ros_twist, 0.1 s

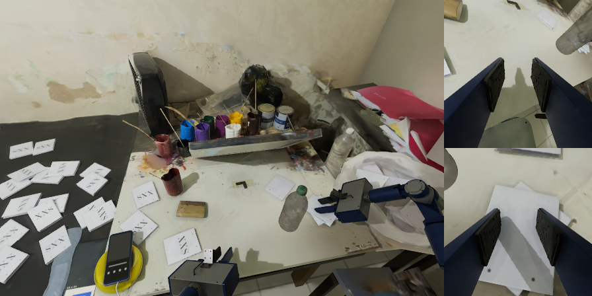R 571 -389 28, 33 50 -80, 84 -55 1, 40. L 378 -12 74, 71 -40 -58, -20 -90 38, 31. Base. Camera 115 -3 744, 74 0 -67, 0 -100 0

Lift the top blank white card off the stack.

right_twist: {linear: {x: -0.034, y: 0.002, z: 0.037}, angular: {x: -0.03, y: 0.10, z: 0.04}}
right_gripper: {position: 0.040}
left_twist: {linear: {x: 0.000, y: 0.000, z: 0.000}, angular: {x: 0.00, y: 0.00, z: 0.00}}
left_gripper: {position: 0.030}
cmd_vel: {linear: {x: 0.000, y: 0.000}, angular: {z: 0.00}}
